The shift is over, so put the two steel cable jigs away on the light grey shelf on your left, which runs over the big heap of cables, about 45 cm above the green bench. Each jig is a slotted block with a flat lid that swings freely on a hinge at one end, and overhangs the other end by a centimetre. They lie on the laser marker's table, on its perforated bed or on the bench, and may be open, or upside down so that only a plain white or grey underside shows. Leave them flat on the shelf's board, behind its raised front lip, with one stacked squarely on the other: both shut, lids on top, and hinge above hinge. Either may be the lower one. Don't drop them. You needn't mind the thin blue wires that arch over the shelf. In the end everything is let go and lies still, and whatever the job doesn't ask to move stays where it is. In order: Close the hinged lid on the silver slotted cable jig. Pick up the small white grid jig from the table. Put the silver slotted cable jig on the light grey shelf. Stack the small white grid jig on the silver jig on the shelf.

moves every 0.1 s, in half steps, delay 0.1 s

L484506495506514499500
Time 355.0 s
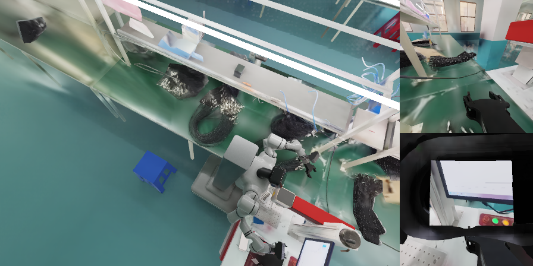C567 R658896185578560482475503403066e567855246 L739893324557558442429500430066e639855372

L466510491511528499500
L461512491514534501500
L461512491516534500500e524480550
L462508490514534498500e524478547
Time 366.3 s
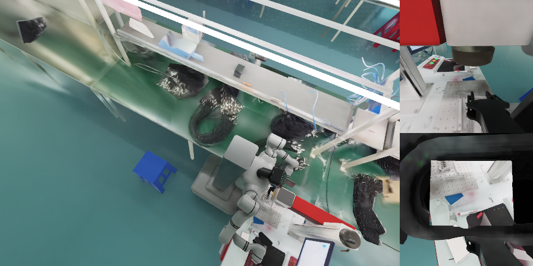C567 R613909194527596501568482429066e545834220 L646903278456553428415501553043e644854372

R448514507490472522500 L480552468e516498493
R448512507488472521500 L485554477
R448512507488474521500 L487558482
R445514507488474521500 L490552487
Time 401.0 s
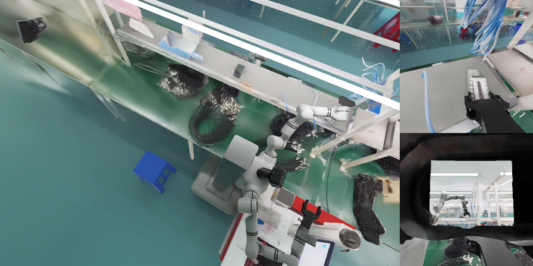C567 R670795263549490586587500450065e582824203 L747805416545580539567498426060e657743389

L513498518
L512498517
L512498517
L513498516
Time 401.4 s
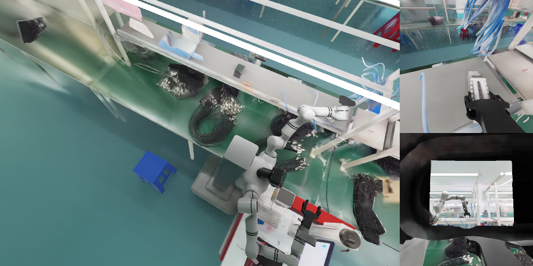C567 R670795263549490586587500450065e582824203 L749806418545580540567499426060e658743387

L512496514
L507494511
L505492509
L505492507
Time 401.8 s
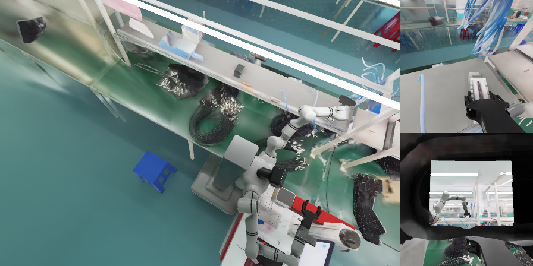C567 R670795263549490586587500450065e582824203 L750806419545580540567499426060e659743386

L505492507
L505492507
L505492507
L502494507
L502496504
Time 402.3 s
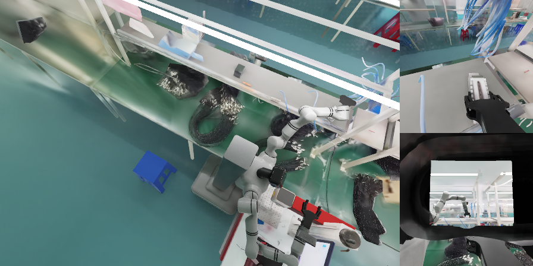C567 R670795263549490586587500450065e582824203 L751806420546579541567500426060e659743385

hold
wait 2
L512500514
L521502525497498500490
L517504527
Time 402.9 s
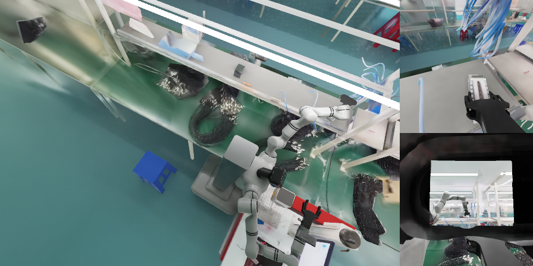C567 R670795263549490586587500450065e582824203 L754805422546579540567499425060e661743384

L511508522
L512506517
L512504514
L507506513
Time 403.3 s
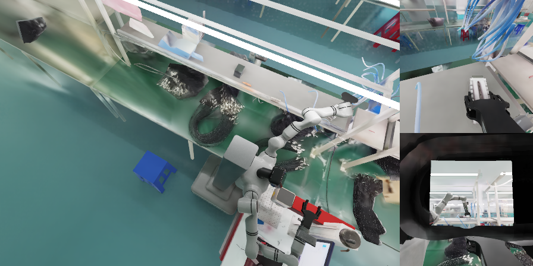C567 R670795263549490586587500450065e582824203 L756806425546579541567499426060e665744382

L505504509
L502506504
L502512501
L499514502
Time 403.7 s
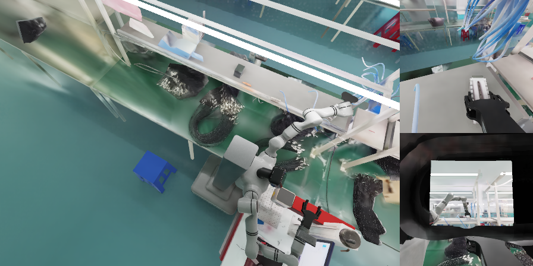C567 R670795263549490586587500450065e582824203 L757807426545579541567499426060e666745381

L497510503
L496504505
hold
hold
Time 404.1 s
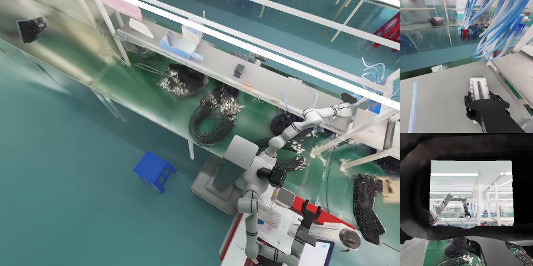C567 R670795263549490586587500450065e582824203 L757809426545579541567499426060e666745381

hold
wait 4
L500502500
L499506502
L499506502503500500490
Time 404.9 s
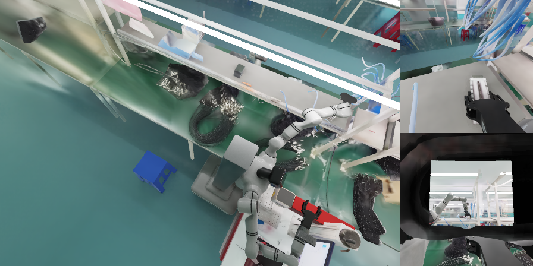C567 R670795263549490586587500450065e582824203 L757809427545579541567499426060e666745382

L499504502
L500504497
L500506500
L499506502
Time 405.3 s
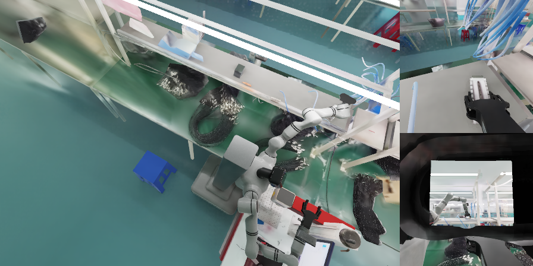C567 R670795263549490586587500450065e582824203 L756810427546579542567500426060e665745382

L500506500
L499508502
L499508502
L500500500
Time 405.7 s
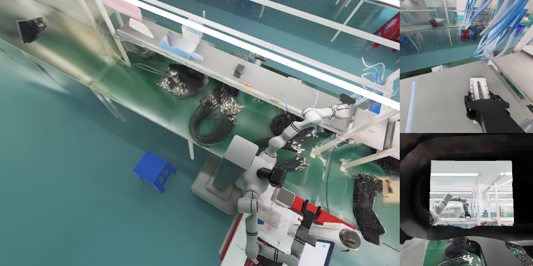C567 R670795263549490586587500450065e582824203 L757811427546578542567500426060e665745382

L500500500
hold
hold
hold
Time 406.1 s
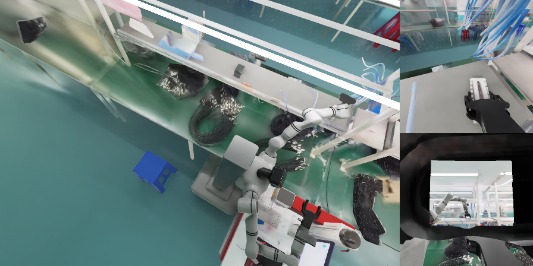C567 R670795263549490586587500450065e582824203 L757811427546579542568500426060e666745382

hold
L500500497501500498514
L500500497501500498507
L501500498500502500506
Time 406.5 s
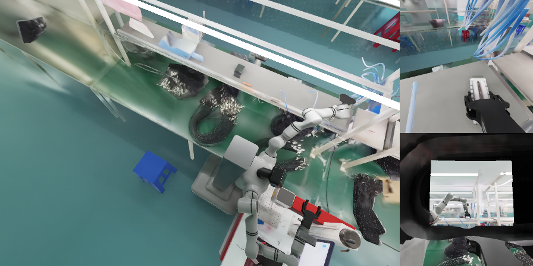C567 R670795263549490586587500450065e582824203 L757810427546578542568500426062e666745382

L494506501
L494506501
L496506499
L497504500
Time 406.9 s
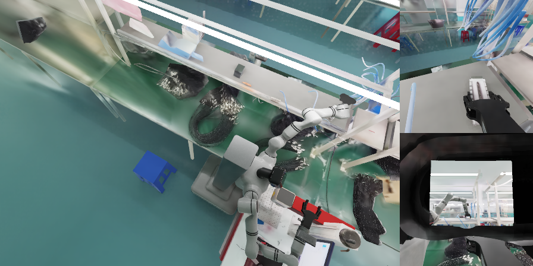C567 R670795263549490586587500450065e582824203 L757810427547578542567500426065e665745382

L497484500
L500466500
L487452484
L470448468
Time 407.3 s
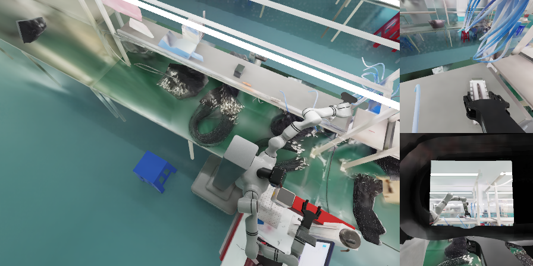C567 R670795263549490586587500450065e582824203 L755805426546578543568501426065e664744382

L463442460
L463440457
L480464471
L497490487
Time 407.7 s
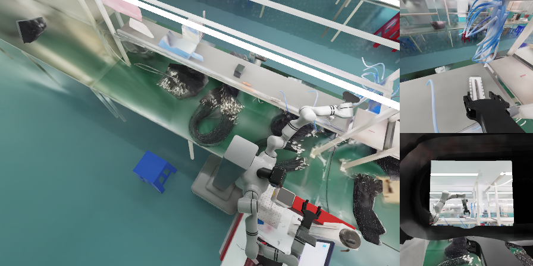C567 R670795263549490586587500450065e582824203 L749794419547578542567500426065e658742385

hold
hold
hold
hold
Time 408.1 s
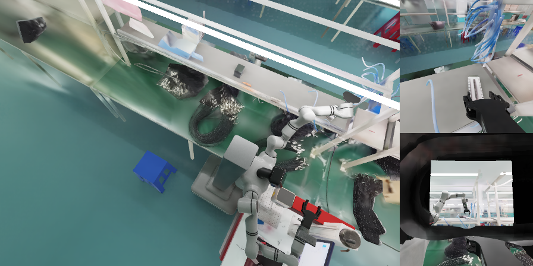C567 R670795263549490586587500450065e582824203 L749794419547578542567500426065e658742385

hold
hold
hold
hold
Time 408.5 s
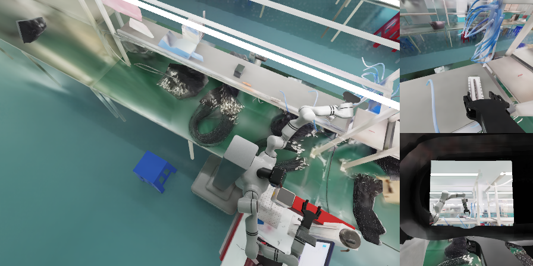C567 R670795263549490586587500450065e582824203 L749794419546578542567500426065e658742385

hold
hold
hold
hold
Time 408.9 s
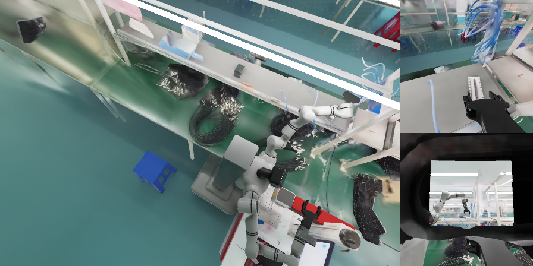C567 R670795263549490586587500450065e582824203 L749795419546578542567500426065e658742385

done
